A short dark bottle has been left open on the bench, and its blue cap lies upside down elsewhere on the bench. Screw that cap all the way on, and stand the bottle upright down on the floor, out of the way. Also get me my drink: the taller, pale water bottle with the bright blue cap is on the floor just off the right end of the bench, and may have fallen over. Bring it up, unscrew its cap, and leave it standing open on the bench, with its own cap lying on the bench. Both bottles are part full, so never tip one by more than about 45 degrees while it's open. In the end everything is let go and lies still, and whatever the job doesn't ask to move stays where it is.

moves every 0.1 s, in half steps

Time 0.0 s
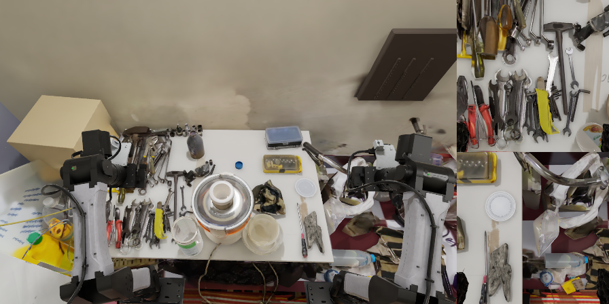C556 R600670343499589546600501499094 L423672345500590543600499501094

R479510512500496500472
R458522523498492500472
R424540545498486500485
R401550561498482498500
R390558576500482498500
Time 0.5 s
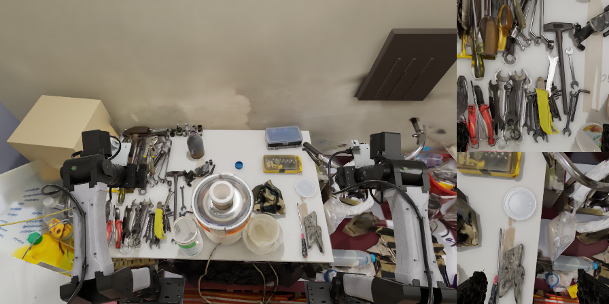C556 R587677348493591541599502512067 L423672345500590543600499501094

R388560582500486498500
R389558586502488498500
R387554588504488498500
R385556586504486498500
R383554586506484498500
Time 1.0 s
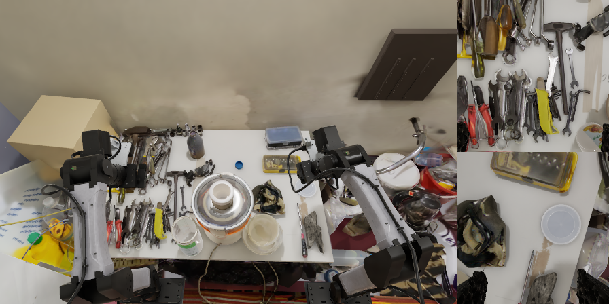C556 R562693362489593534596501528067 L423672345500590543600499501094

R379548587506482500500
R377538591510482501500
R373534593510482503500
R371538589508480503500
R371544585506480502500
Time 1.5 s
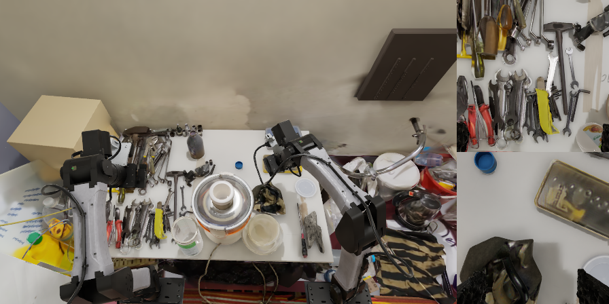C556 R538706377485594531591500542067 L423672345500590543600499501094

R372548581504478500500
R382554571502480500500
R393560562500480500500
R419574542498484498500
R438584529496488498500
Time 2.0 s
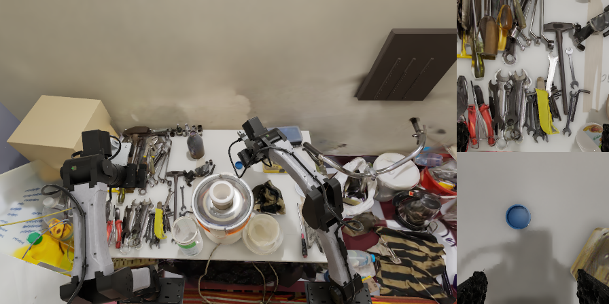C556 R517719392482593531586500551067 L423672345500590543600499501094

R456580519496492498500
R458568523
R466536520504496502500
R471510516506496504500
R475494510506496504500
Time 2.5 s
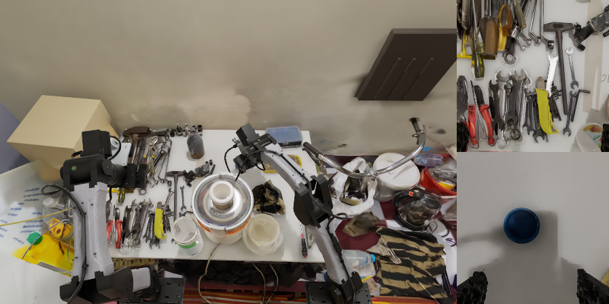C556 R514731394483595527585500553067 L423672345500590543600499501094

R479490508506496504500
R480494504504496502500
R482496505
R484500503
R492506499
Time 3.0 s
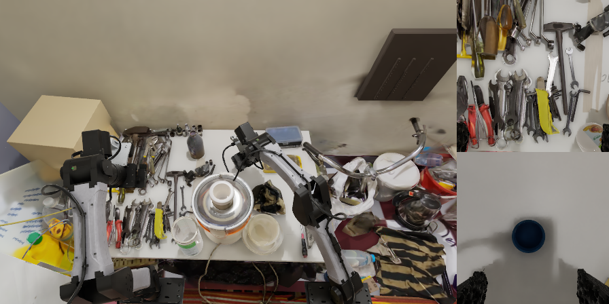C556 R512729395481594530584500554067 L423672345500590543600499501094

R498510498
R500506500
hold
hold
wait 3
R493516510
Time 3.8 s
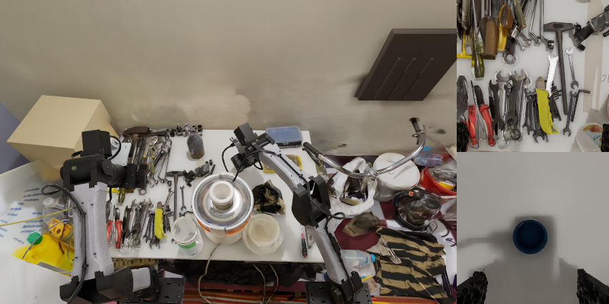C556 R511730395482594530584500554066 L423672345500590543600499501094

R485530519
R487532517
R491540509
R494534504
R492526505
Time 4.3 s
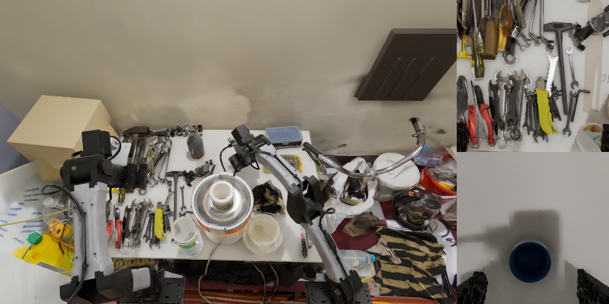C556 R509736399481594530584500554066 L423672345500590543600499501094

R494520504
R496518502
R494516502
R494516504
R494518504
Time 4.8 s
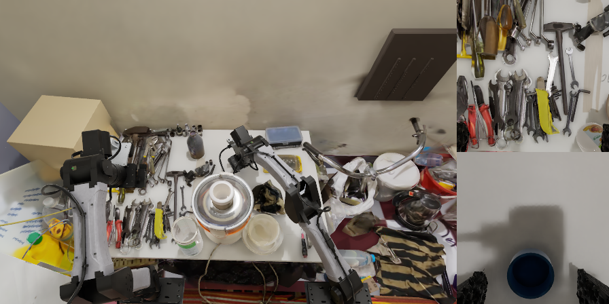C556 R508740400482594529584500554066 L423672345500590543600499501094

R494520504
R496514502
R496508502
R496502502
R496500502
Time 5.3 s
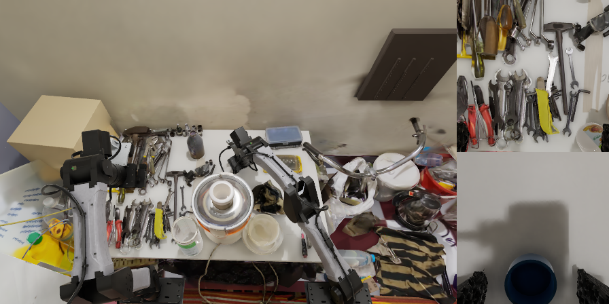C556 R508742400482594529584500554066 L423672345500590543600499501094

hold
hold
R498500500502502500460 L512502521505504488466
R498502500502502500460 L525502542510506475466
R502476496506492504479 L548504580520512453482
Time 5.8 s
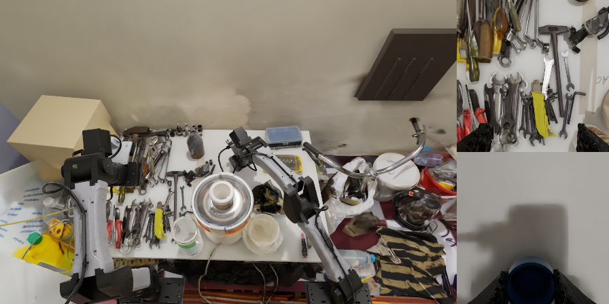C556 R507742400481593530584499555034 L425673348506590544600494499061

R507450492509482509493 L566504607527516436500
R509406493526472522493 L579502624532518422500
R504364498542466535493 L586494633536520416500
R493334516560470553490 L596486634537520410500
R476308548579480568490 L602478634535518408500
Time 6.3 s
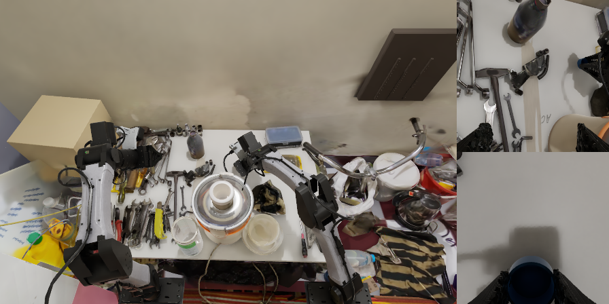C556 R509734394466587536575502566029 L437679370545572553588453489061

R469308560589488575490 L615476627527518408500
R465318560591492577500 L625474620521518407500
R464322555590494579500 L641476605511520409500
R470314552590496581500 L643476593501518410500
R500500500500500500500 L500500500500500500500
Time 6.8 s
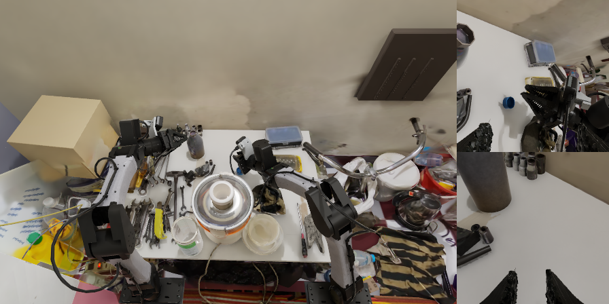C556 R504721400440550562572501570023 L459685390575541551555418485061

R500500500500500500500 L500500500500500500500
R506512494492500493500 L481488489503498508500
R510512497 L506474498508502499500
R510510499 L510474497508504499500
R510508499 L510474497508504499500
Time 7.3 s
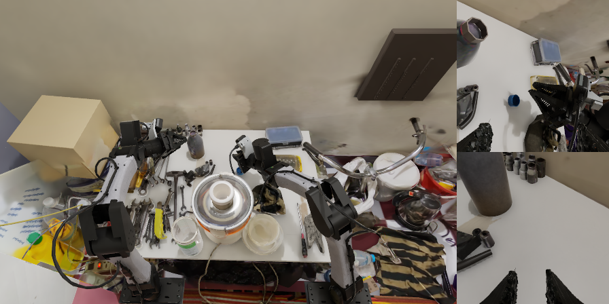C556 R504720400440552561572501570023 L456687390573544552557419489061

R510506501 L510474497508504499500
R515516491487506489537 L510474497508504499500
R519520485476510478537 L508474497508504499500
R528530472457514463519 L506474498508502499500
R531530464444518450500 L504476498508502499500
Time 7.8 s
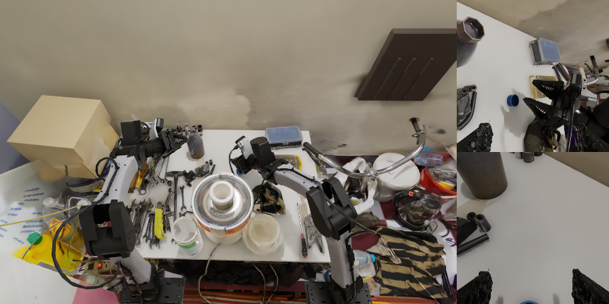C556 R505723399447563557574502567060 L457687390574544552557419487061

R536542451430522441500 L504476498506502498500
R549568433419524434500 L502482498
R560582422421524436500 L502488498
R568582417426522440500 L502494500
R564560423445516456500
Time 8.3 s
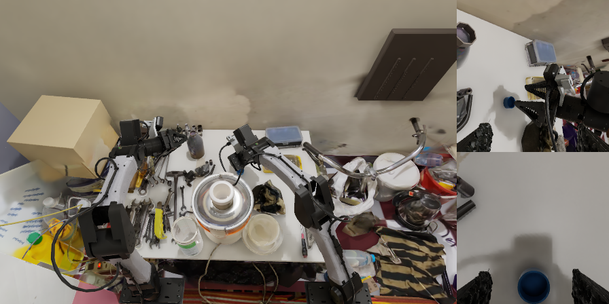C556 R506729396473590534581501559060 L458684390574542552556419485061

R553534438462512469500
R540514451475508480500
R524502470487506487500
R518500479491506491500
R515500483493506491500
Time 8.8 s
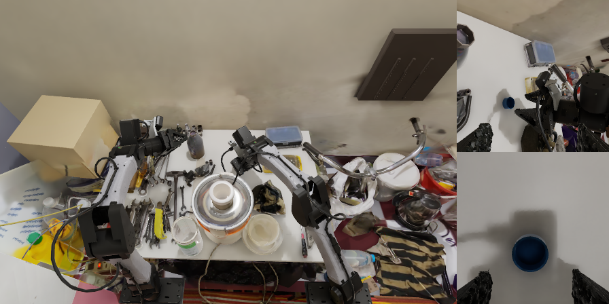C556 R511732391482595525582500557060 L458684390574542552556419485061

R511498485494504494500
R507498490
R505500492
hold
hold
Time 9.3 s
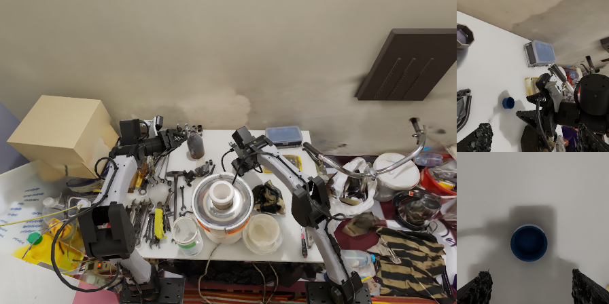C556 R512732389485596523583499555060 L458684390574542552556419484061

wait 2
R491512509
R485526513502498504500
R487528513
R485536513
R483536517
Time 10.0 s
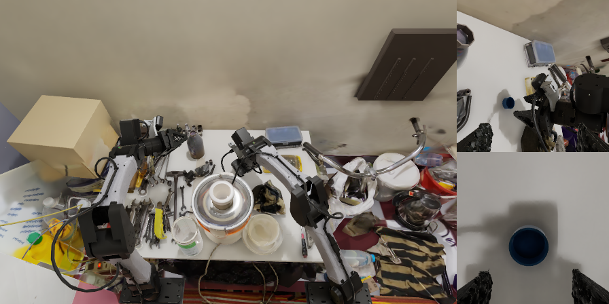C556 R512735389486597522583499555060 L458684390574542552556419484061

R481536519504498504500
R481526519504498506500
R480518521506498506500
R480514521508498507500
R480516521508498507500
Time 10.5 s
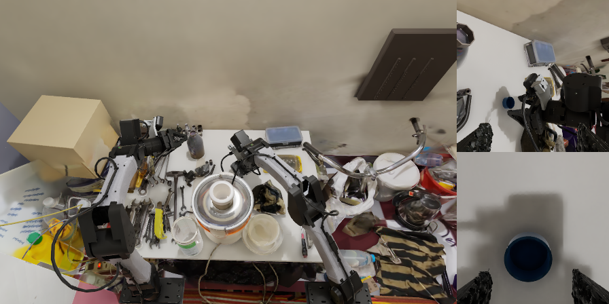C556 R511739390487597521583499555060 L458684390574542552556419485061

R480520521506498506500
R483522517506498506500
R485518515504498506500
R485508515506498506500
R487508513504498506500
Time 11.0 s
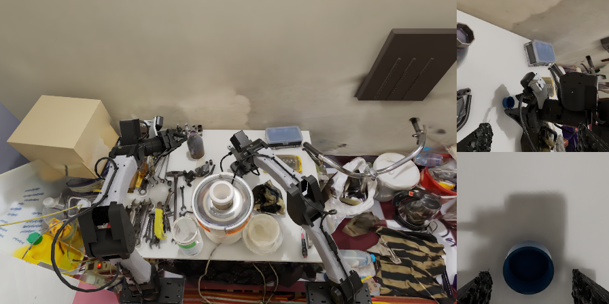C556 R511741391486597522583499555060 L458684390574542552556419485061

R487508513504498506500
R487508511504498504500
R489506511504498504500
R491502507
R492498505
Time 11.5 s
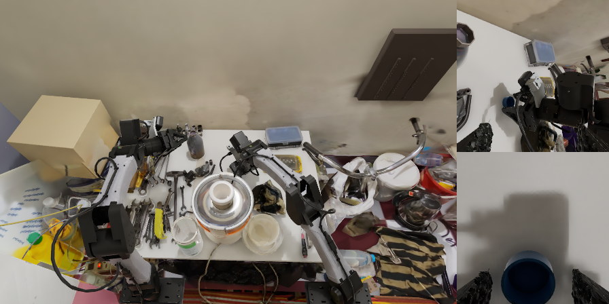C556 R510742392485596523583499555060 L458684390574542552556419485061

R494496504
R496498500
hold
hold
hold
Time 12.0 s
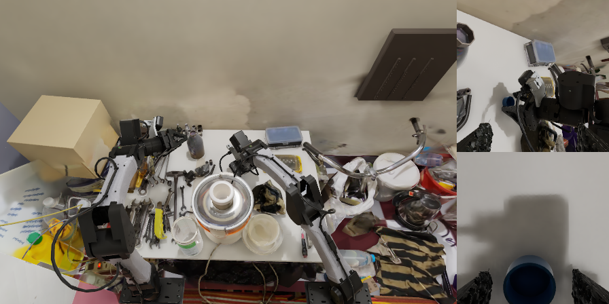C556 R509742393484596524583500556060 L458684390574542552556419485061

hold
hold
R502500498500500500464
R502500498500500500464
R502500498500500500482
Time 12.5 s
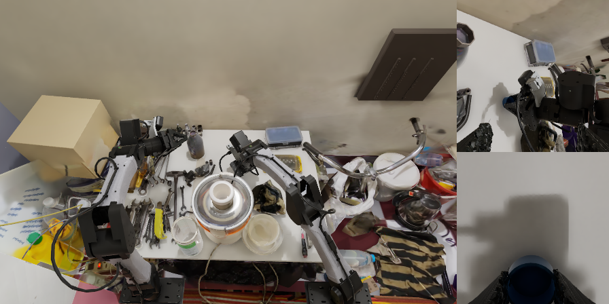C556 R509742393484596524583500556033 L458684390574542552556419485061

R502502498500500500492
R502502498500500498492
R502502496500500498492
R502500496
R502500496
R502500496
R502500496
R502502496
R502500496
R502500496
R502502496
R502474498504494502490 L508500503498500496500
R502448498510488507490 L516502507497502492500
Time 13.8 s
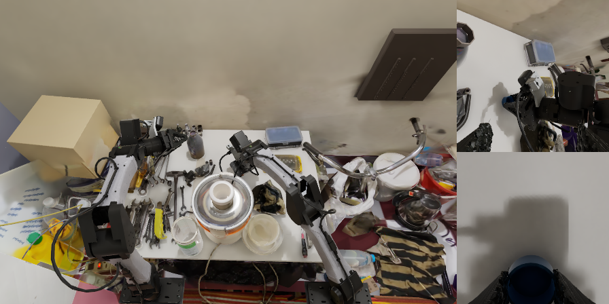C556 R509742393483595525582500557033 L458684390575542552556418486061

R498404504527484520490 L531502512495504484500
R493362514543480535490 L541502519494504479500
R481332535562484553490 L552506530490506471500
R463308563581486566490 L560514535487506465500
R460312581589492575490 L565516539485508461500
